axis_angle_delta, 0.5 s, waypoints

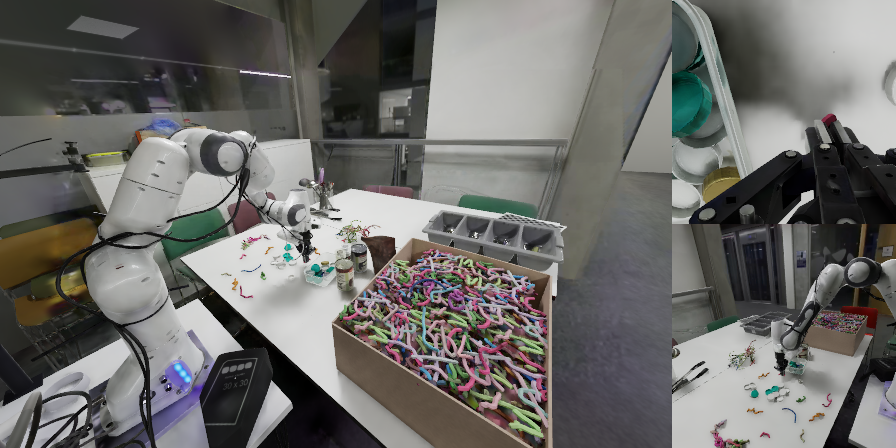R 590 122 35, -1 1 -100, -4 100 1, 5. Camera 6 -647 641, 66 63 -41, 66 -74 -7

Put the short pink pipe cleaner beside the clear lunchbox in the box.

position: -4.7 -13.1 14.7; rotation: -0.04 -0.05 1.00 10.0; gripper: 0.0
